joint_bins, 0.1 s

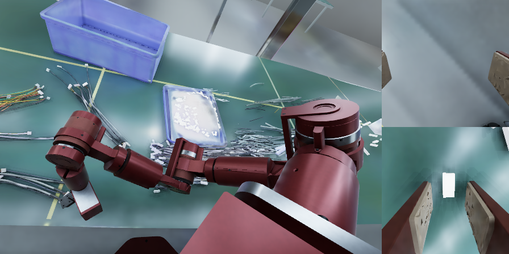R joints 156 -103 -119 -77 13 120 -43, 436 -92 19, -1 0 -100, 98 -20 -1, 25. L joints 62 88 -74 -78 8 52 -20, 518 407 -151, 52 0 -85, -1 -100 -1, 74. Base. Head -52 62. Camera 249 -56 654, 20 -61 -77, -72 -62 31

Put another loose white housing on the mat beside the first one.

131 128 132 117 130 141 128 82 128 128 128 128 128 128 128 255 128 128 128 128 128
